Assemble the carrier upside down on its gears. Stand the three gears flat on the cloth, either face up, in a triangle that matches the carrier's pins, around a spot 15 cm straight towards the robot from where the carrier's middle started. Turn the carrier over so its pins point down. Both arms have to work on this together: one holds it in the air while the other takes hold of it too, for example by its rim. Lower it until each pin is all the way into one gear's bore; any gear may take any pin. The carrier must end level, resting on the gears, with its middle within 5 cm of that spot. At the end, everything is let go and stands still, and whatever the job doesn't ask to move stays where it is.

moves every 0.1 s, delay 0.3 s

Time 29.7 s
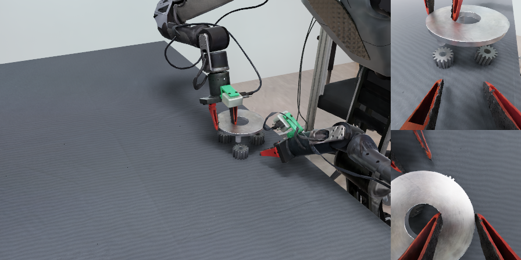C530 R521656527514593467408500461044 L549666514438550560570500572060

R501503499499499500490
R503505497
R504507498499498500490
R505508497
R504505499
R503502500
hold
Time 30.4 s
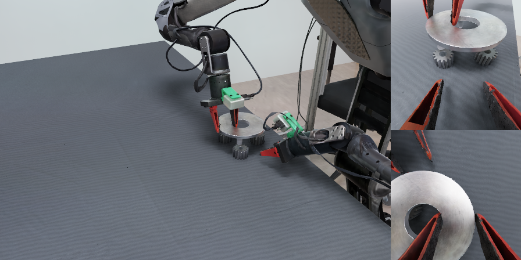C530 R522658526514593465409499458044 L549666514438550560570500572060

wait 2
R500501500
R500503499
R500504499
R500505500
R500505500
R500506500
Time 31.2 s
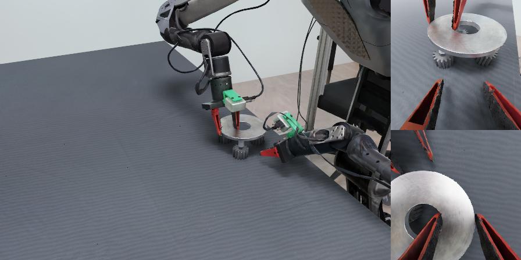C530 R523660525515593466409499458044 L549666514438550560570500572060

R500507500
R500508500
R500505500
R500502500
hold
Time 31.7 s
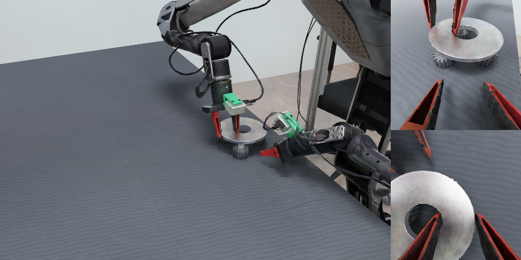C530 R523662525515593466409499458044 L549666514438550560570500572060

hold
R500505500
R500509500
R501510500
R501509500
R501505500
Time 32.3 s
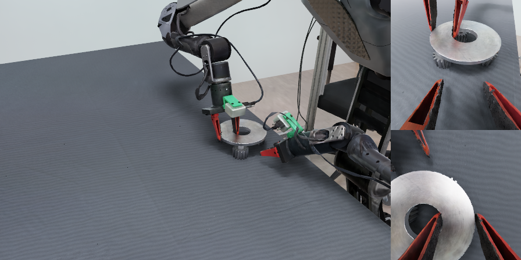C530 R523664525515593466409499458044 L549666514438550560570500572060

hold
R500500500499499500517
R500500500500499500517
R499500501500500500513
R498500502
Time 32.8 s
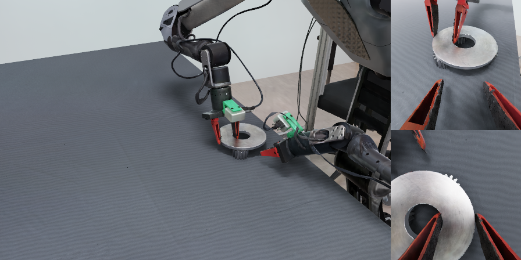C530 R523666525515592465409499458046 L549666514438550560570500572060

R497492503
R497484505
R492471514
R486464524
R477467537
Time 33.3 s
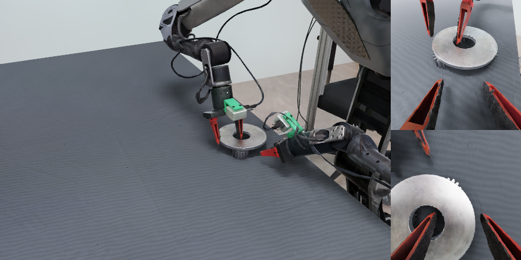C530 R525663524517592464410500457059 L549666514438550560570500572060

R472474543500502503500
R474483539501503502500
R480489531501503501500
R488494517
R494498508
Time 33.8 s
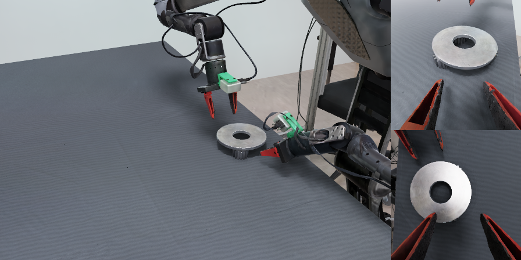C530 R518650539517592465410499456059 L549666514438550560570500572060

R498500503
hold
hold
hold
hold
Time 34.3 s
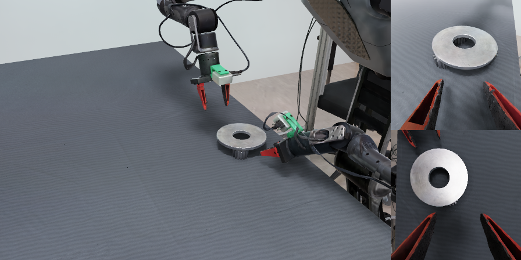C530 R516649543516592465410499457059 L549666514438550560570500572060

hold
hold
hold
hold
hold
hold
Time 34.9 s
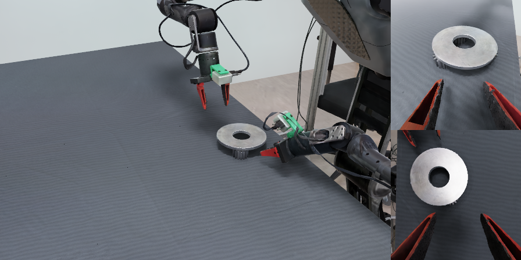C530 R515648543515592465410499457059 L549666514438550560570500572060

hold
hold
hold
hold
hold
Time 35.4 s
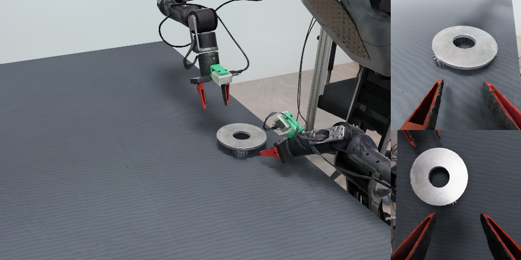C530 R515648543515592465410499457059 L549666514438550560570500572060

hold
hold
hold
hold
hold
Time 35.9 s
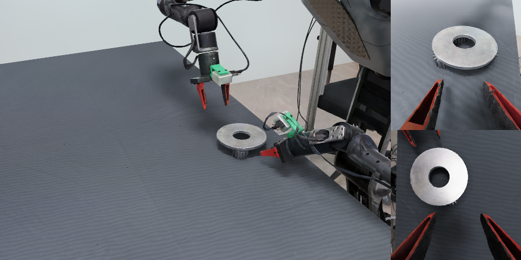C530 R515648543515592465410499457059 L549666514438550560570500572060

done
